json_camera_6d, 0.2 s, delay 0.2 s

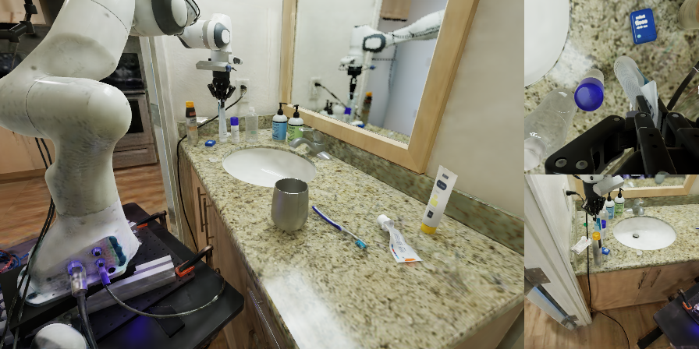R -183 -315 1163, -6 91 41, -91 -22 35, 11. Camera 392, 2 -90 -43
{"arm": {"position": [-0.183, -0.315, 1.163], "rotation": [-0.409, 0.350, -0.843, -0.911, -0.215, 0.353], "gripper": 0.011}}

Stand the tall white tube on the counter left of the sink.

{"arm": {"position": [-0.184, -0.313, 1.166], "rotation": [-0.409, 0.377, -0.831, -0.911, -0.218, 0.350], "gripper": 0.036}}
